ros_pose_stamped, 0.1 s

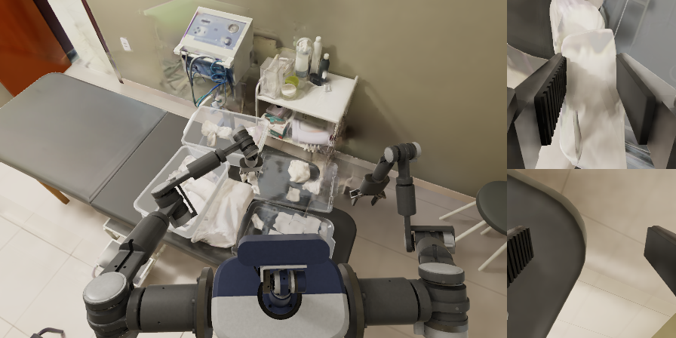R 453 -412 117, -4 2 -100, -2 -100 -2, 75. L 616 55 130, 34 1 -94, 6 -100 1, 32. Camera -134 47 1276, 56 0 -83, -3 -100 -2
right_pose: {position: {x: 0.4526, y: -0.4123, z: 0.1166}, orientation: {x: -1.000, y: 0.009, z: 0.018, w: 0.008}}
right_gripper: {position: 0.0748}
left_pose: {position: {x: 0.6164, y: 0.0553, z: 0.1295}, orientation: {x: 0.984, y: 0.028, z: 0.175, w: 0.000}}
left_gripper: {position: 0.0323}

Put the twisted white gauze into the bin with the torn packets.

right_pose: {position: {x: 0.4525, y: -0.4124, z: 0.1165}, orientation: {x: -1.000, y: 0.008, z: 0.019, w: 0.008}}
left_pose: {position: {x: 0.6164, y: 0.0930, z: 0.1621}, orientation: {x: 0.984, y: -0.030, z: 0.174, w: 0.024}}
left_gripper: {position: 0.0000}
